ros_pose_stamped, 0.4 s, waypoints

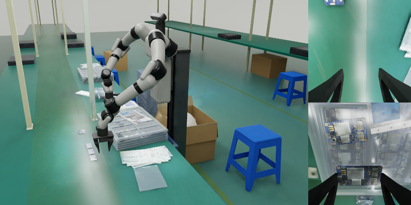R 336 -175 119, 0 0 -100, -11 99 0, 59. L 469 348 106, 0 1 -100, -100 0 0, 49. Base. Camera 649 1680 853, -31 -89 -34, -95 33 0
right_pose: {position: {x: 0.3360, y: -0.1750, z: 0.1193}, orientation: {x: 0.055, y: -0.998, z: 0.002, w: 0.002}}
right_gripper: {position: 0.0593}
left_pose: {position: {x: 0.4686, y: 0.3477, z: 0.1061}, orientation: {x: -0.708, y: 0.706, z: 0.004, w: 0.003}}
left_gripper: {position: 0.0490}
base: {forward: 0.0000, left: 0.0000, turn_left: 0.000}

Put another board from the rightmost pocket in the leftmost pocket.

right_pose: {position: {x: 0.3208, y: -0.0310, z: 0.1299}, orientation: {x: 0.053, y: -0.998, z: 0.004, w: 0.014}}
right_gripper: {position: 0.0537}
left_pose: {position: {x: 0.4684, y: 0.3479, z: 0.1060}, orientation: {x: -0.709, y: 0.705, z: 0.005, w: 0.004}}
left_gripper: {position: 0.0498}
